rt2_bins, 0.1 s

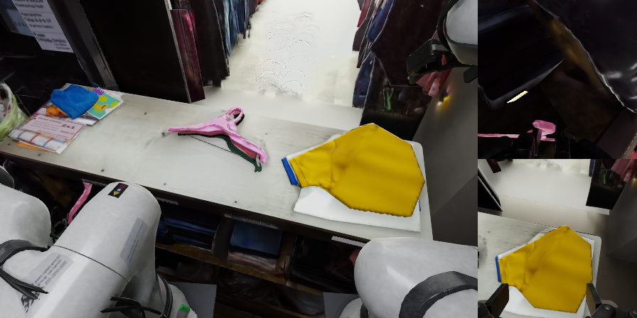R 353 -303 948, 49 -3 -87, -1 -100 3, 90. L 332 720 347, 90 41 -12, -26 76 60, 20. Camera -111 15 1259, 64 8 -77, 8 -100 -4

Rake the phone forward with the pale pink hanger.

0 128 128 128 128 128 128 0 144 133 130 135 126 136 254
